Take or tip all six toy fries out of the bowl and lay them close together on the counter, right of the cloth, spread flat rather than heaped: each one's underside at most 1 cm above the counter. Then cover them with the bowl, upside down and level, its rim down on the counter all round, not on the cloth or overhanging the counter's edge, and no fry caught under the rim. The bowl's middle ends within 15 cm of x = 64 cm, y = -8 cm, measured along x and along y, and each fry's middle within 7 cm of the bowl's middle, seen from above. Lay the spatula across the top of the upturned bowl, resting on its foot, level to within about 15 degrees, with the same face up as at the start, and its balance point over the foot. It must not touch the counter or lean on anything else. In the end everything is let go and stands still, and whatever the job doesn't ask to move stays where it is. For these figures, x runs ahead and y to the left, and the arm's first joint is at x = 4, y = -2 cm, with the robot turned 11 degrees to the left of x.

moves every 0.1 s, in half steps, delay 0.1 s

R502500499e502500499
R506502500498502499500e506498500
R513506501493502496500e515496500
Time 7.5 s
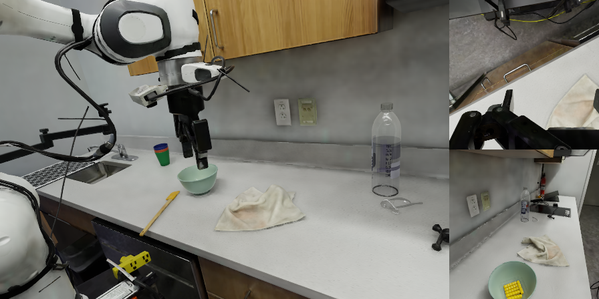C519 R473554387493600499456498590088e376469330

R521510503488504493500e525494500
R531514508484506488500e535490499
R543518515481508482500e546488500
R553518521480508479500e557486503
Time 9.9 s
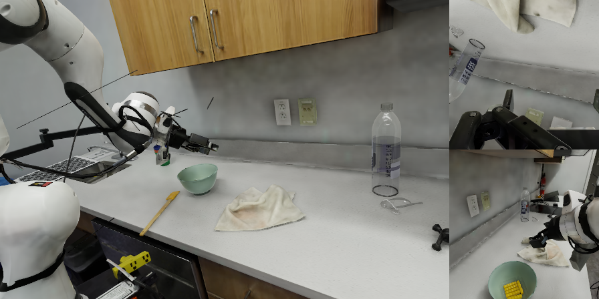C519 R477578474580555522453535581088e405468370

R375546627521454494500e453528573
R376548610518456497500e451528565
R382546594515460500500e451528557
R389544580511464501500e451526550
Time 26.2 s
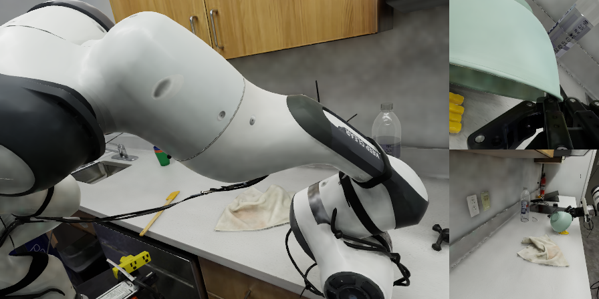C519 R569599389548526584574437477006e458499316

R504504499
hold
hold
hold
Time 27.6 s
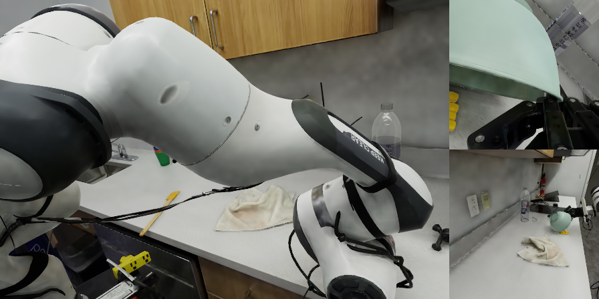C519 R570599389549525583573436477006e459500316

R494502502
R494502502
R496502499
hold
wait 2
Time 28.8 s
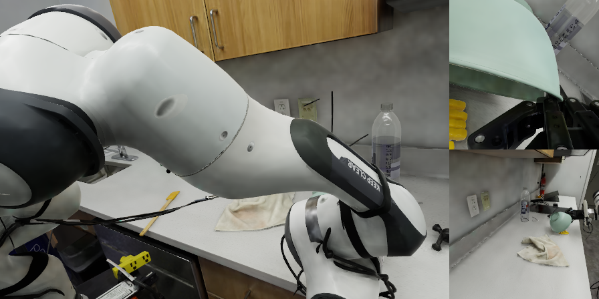C519 R567600388554517582571439465006e458501313

R476536482541526485494
R489526489530518488494
R499514496520512490494
R508506500509506494516
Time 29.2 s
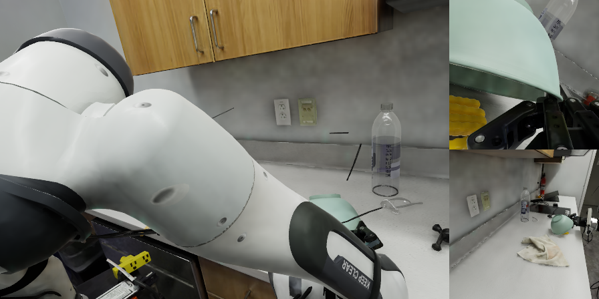C519 R562605385563501577564444448006e459509305

R510500506503504495516
R510498508501502496515
R510498508500502494507
R510502506
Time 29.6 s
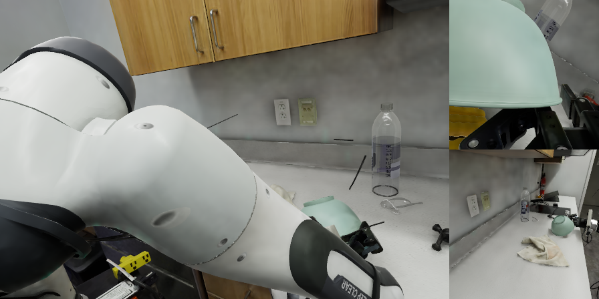C519 R562605385564498577563444446022e459511303

R509506502
R508508498
R505510497
R502508499
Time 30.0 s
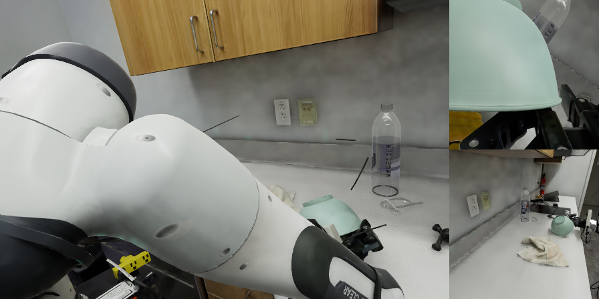C519 R563605385565496576561443445021e459512302

R501504502
hold
R497508495503496518500
R496516486508492531500
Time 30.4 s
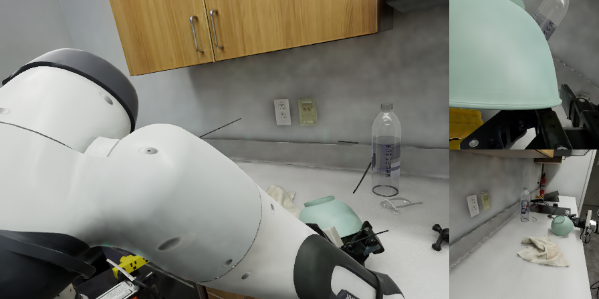C519 R564606385565496575561444444021e459514302

R496520478514490544500
R495522472516488550500
R494522471516488552500
R492522469515486554500
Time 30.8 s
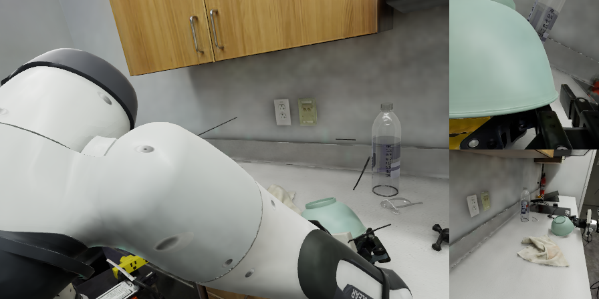C519 R564609383563502577572460443021e459514301

R488524470512488551500
R486524473507492550500
R485526475500496548500
R484528479496496545500
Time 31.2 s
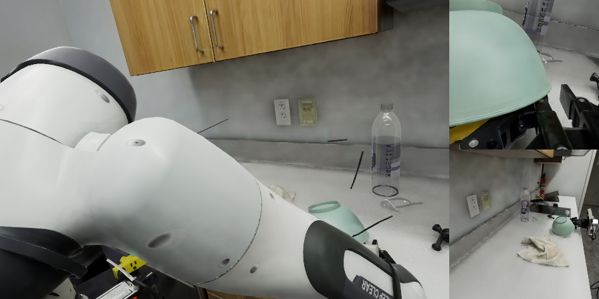C519 R564613378560511580580482443021e459513302

R486526485491498542500
R488524487487498537500
R490518486486498531500
R490514484485496527500
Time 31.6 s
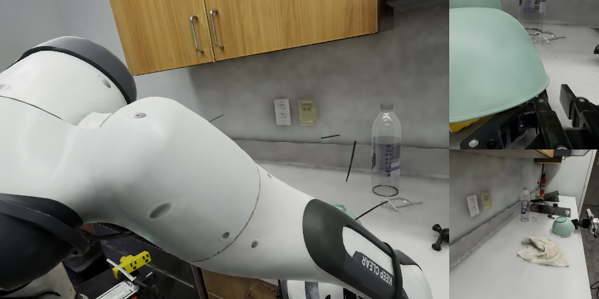C519 R564618375558523578581495442021e459510304

R489508474485496523500
R489502466488498518500
R489494459490498515500
R488490456489498513500
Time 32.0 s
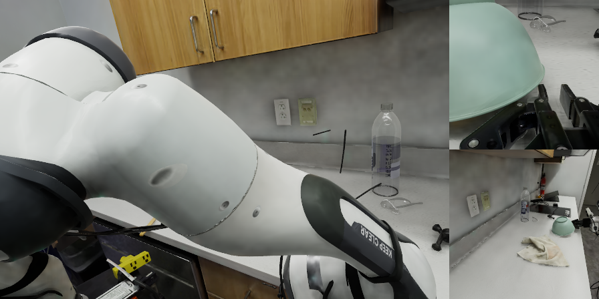C519 R564620372555532577581498442021e459507307

R484468457484496517500
R480448458479496520500
R472410466469496525508
R462378473461498531508
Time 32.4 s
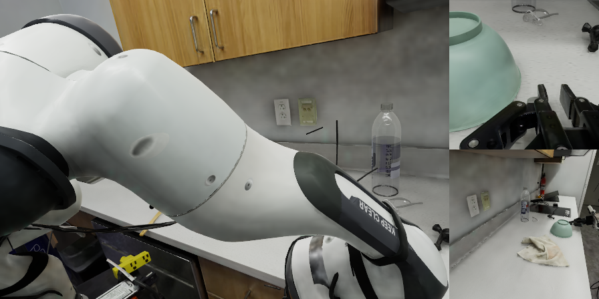C519 R565617365554539575582499442022e456501310

R452356482456498535516
R442342487454500535510
R437340488452502536519
R431342483454504535510
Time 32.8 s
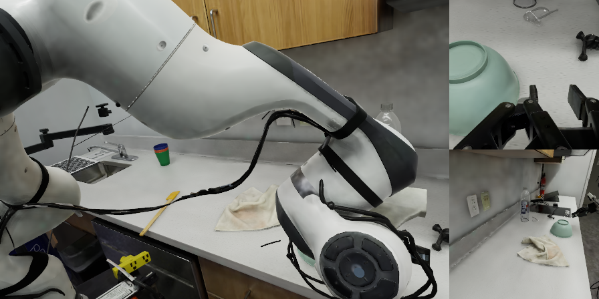C519 R564598364545559567583499445040e447485323

R440392483466504526509
R448438483480506518500
R453482486493504512500
R461508486497502511500
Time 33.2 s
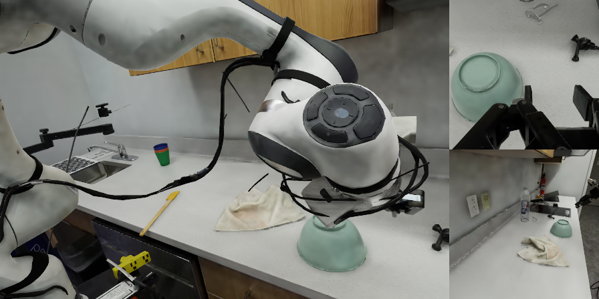C519 R560580363541573555583496444050e434473336

R468512488501502510500
R474506495500500508500
R479498499502500508500
R485492504
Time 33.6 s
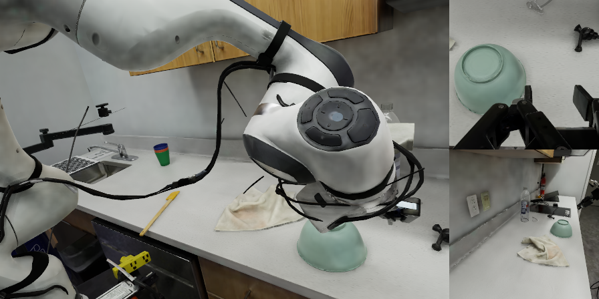C519 R557583361539575554582499443050e433473336

R490490503
R494492502
R496496501
hold
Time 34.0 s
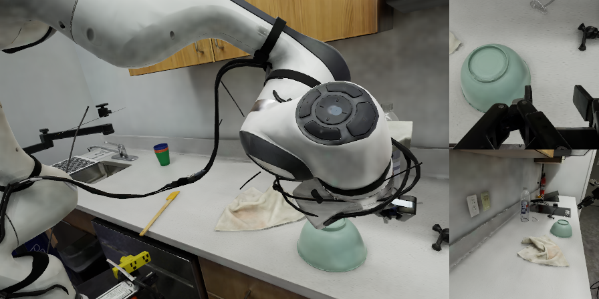C519 R556581362537575555582501443050e432472337

hold
R502504499
R504502499
R504502499
R504502501
R504502501
R504502501
R504502501
R504502501
R504502501
R504502501
R504502501
R504500501
R504500501
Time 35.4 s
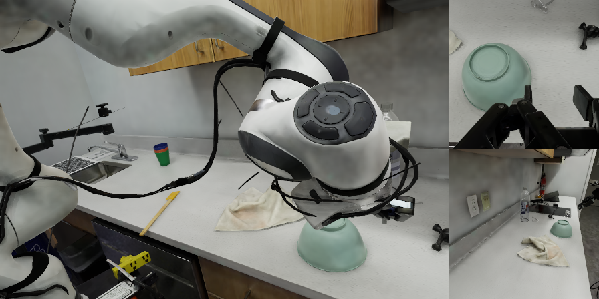C519 R555582362537575555582501443050e432472337

R504498501
R504498501
R501502510497496497500e502500501
R491510536491484496500e502500508
R472522574482466495500e503500518
R453536616473446491500e504500530
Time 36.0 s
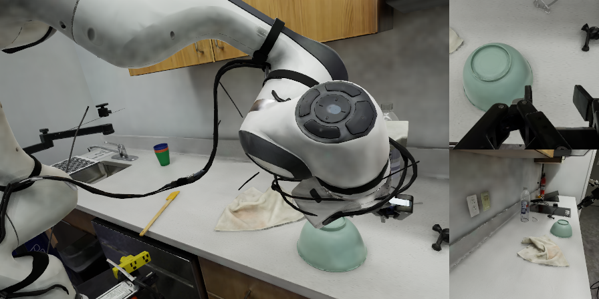C519 R555582364535576555585499447050e432472338

R428548656463426485500e501498543
R401558686455408479500e498498554
R375566704449392472500e490496563
R350566712447376465500e484494571
